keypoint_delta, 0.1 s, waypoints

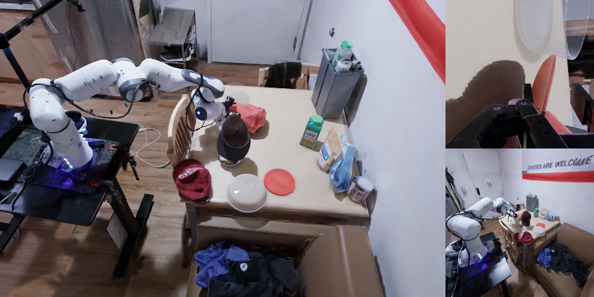R 71 1166 1288, 49 50 71, 29 -86 41, 41. Camera 1253, 1 77 64, 100 -1 0

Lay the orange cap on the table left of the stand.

R501512501492523489508476511
